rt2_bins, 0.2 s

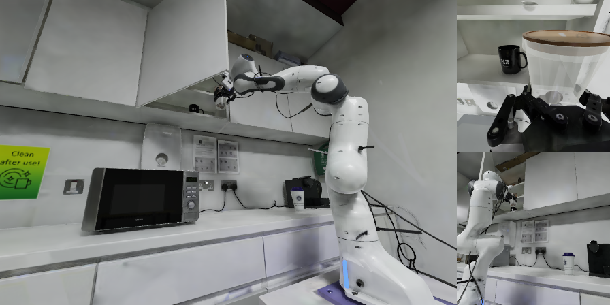R 528 262 738, 97 9 -23, 9 -100 0, 82. Camera -367 600 134, 89 -38 25, -39 -92 -3

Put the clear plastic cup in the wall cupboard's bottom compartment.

0 128 128 128 128 127 128 136
